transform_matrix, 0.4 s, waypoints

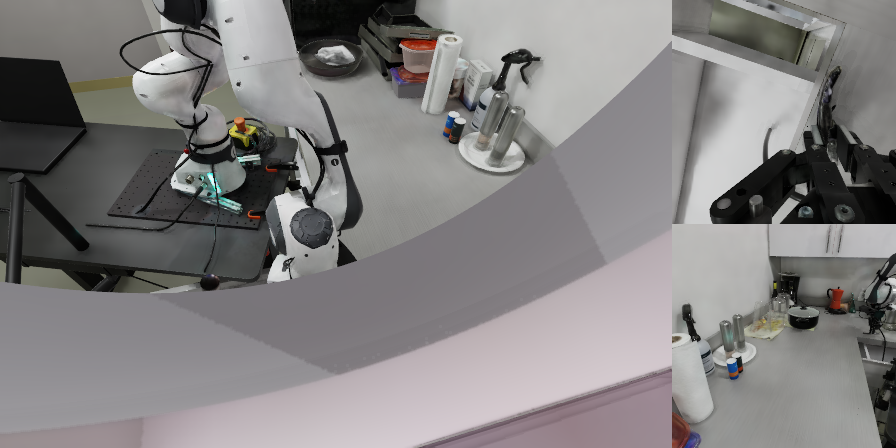R 356 -417 43, -2 0 -100, 63 -78 -1, 17. Camera 440 -747 795, -7 63 -77, 99 11 0
matrix: 0.776 0.630 -0.018 0.356 0.631 -0.776 0.002 -0.417 -0.013 -0.013 -1.000 0.043; gripper: 0.017

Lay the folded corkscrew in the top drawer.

matrix: 0.908 0.418 -0.017 0.276 0.418 -0.908 0.016 -0.354 -0.009 -0.021 -1.000 0.036; gripper: 0.000
